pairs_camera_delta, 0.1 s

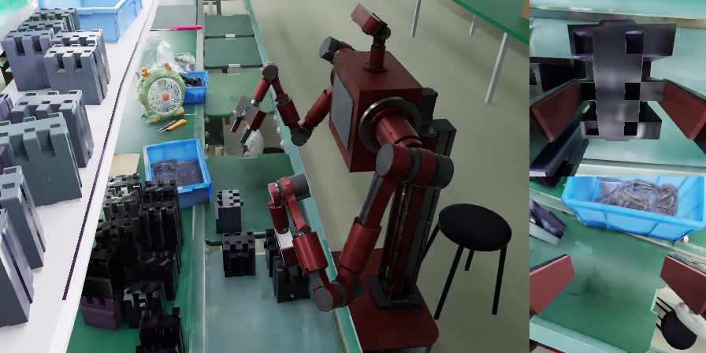R -108 -174 1953, -46 83 31, -43 -51 74, 92. L 81 270 1463, 19 78 59, 17 57 -81, 77. Camera 1171, 0 -83 -56

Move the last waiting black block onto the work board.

R: position x=+0 y=+0 z=+0 grip=+1 | L: position x=-1 y=-12 z=-10 rotation rx=-0.1 ry=+0.4 rz=+0.2 grip=-41
